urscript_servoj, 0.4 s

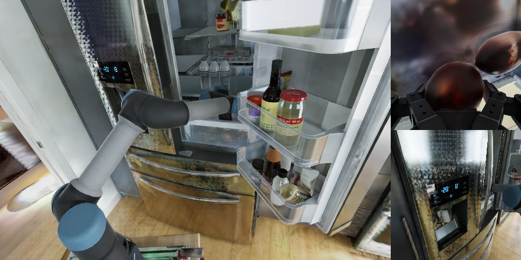R joints -205 -34 50 -95 -108 -7, 734 -271 37, -30 -20 -93, -23 -93 27, 69. Camera -158 -469 705, 76 34 -55, 34 -93 -11
servoj([-3.5707, -0.5865, 0.8749, -1.6606, -1.8763, -0.1230])
rq_move(48)

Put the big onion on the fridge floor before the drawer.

servoj([-3.5411, -0.6377, 0.7986, -1.6208, -1.8587, -0.1250])
rq_move(78)
